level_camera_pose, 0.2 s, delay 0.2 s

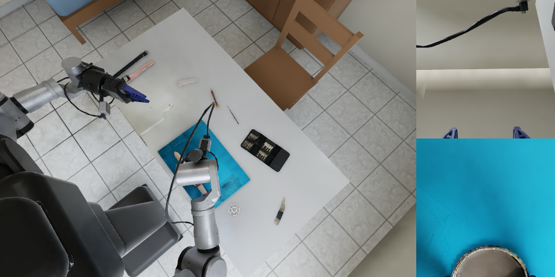R -20 877 113, 5 95 29, 99 0 -15, 48. L -237 683 324, 92 0 -39, 0 100 0, 36. Camera 892, -1 97 25, 100 1 0
R495719278505595529599500485048 L441671331592500461500600500036

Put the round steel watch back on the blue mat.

R495719278504595530599500485064 L441671331592500461500600500037
